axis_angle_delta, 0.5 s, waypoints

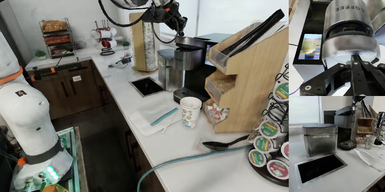R 674 64 367, 57 7 -82, -13 99 0, 0. Camera 201 -553 482, 33 80 -49, 90 -43 -8

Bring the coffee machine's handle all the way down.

position: -2.1 -0.1 -4.2; rotation: -0.09 0.86 -0.50 2.2; gripper: 0.0
